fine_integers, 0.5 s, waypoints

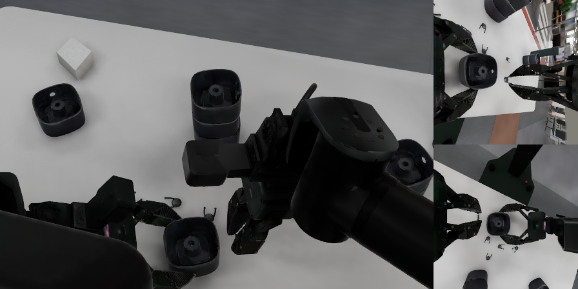R 400 -75 101, -12 28 -95, 92 39 0, 20. L 399 -9 25, 33 -75 -58, -92 -40 0, 80. Camera -13 -144 951, 55 13 -83, 23 -97 0
40033,-7478,10108,-15858,-23993,-2461,1982,39855,-871,2547,20214,-13171,10463,8046

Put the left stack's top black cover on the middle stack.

40060,-3985,9397,-15870,-24012,-2487,0,39036,-1699,1505,20069,-13259,10450,4003
